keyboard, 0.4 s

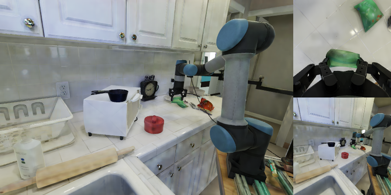R 251 341 1051, 0 100 -1, 100 0 4, 63. Camera 440, 1 30 95, 100 -5 0

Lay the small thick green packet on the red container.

> a8 r1 s7 x12
